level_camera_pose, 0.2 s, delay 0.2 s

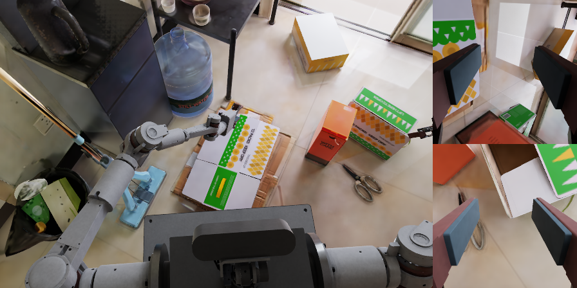R 800 1237 605, -35 90 25, 86 21 46, 50. L 82 1296 742, 38 63 68, 21 -77 60, 49. Camera 1503, -1 91 41, 100 1 0
R700809401465590525586521546050 L520824436538563568521423560049

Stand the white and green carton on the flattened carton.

R695811404473594522561499579052 L520824436538563568521423560050
